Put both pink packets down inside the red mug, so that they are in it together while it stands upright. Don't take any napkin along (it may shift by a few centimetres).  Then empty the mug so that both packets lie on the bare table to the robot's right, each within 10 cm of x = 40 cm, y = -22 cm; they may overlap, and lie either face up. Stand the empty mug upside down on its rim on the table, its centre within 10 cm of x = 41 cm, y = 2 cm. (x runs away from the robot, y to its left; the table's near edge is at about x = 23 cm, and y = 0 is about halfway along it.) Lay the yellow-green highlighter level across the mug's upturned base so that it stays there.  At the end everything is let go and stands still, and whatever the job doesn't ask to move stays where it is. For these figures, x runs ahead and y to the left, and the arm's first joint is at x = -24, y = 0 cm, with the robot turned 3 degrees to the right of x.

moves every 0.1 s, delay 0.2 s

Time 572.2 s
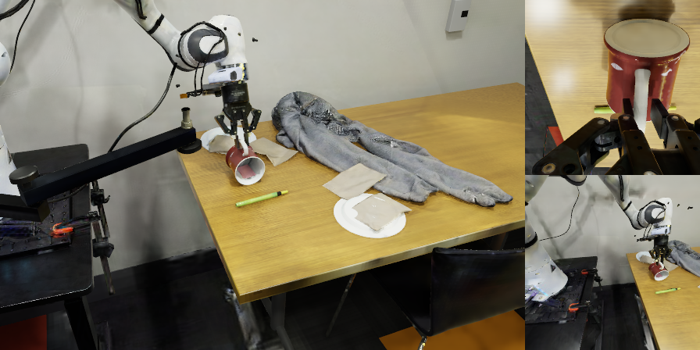C534 R484668541517586451594501535024e380547535

R519505500470497488500
R518502501476497491500
R500500500500500500500
R500500500500500500500
hold
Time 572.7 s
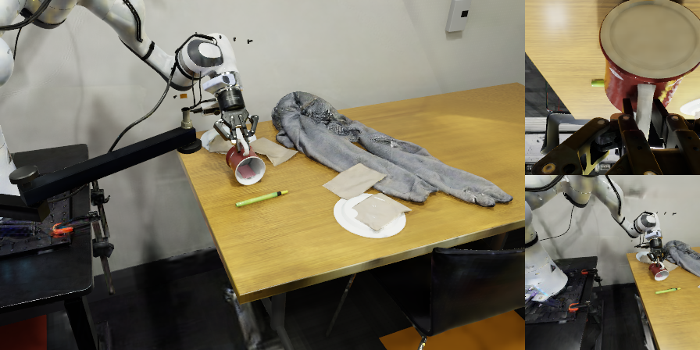C534 R486670540526569432594499535024e374563542

R498500501
R498500502
R498500502
R500497501498498501500
R503495501495498501500
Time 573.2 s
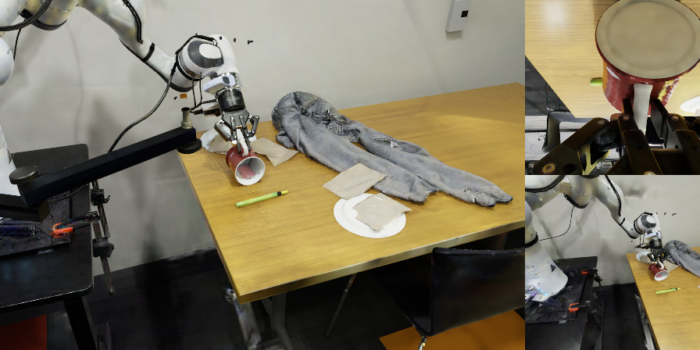C534 R486670540526568432594498534024e374563543

R505493500492497500500
R508491500489496500500
R508492500489497500500
R508496502489497499500
R509500502490498499500
R509503502490498498500
